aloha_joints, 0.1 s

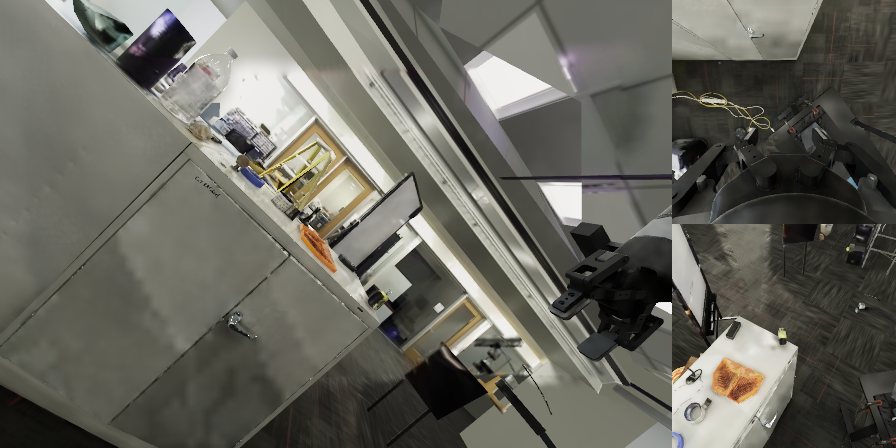R joints -205 -117 116 -90 -90 17, 329 -2 307, 1 0 -100, -66 -75 -1, 85. Camera 421 432 184, 59 -81 -5, -53 -43 73
[-3.571, -2.039, 2.031, -1.565, -1.565, 0.295, 1.00]

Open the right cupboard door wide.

[-3.570, -2.016, 2.025, -1.589, -1.562, 0.311, 1.00]
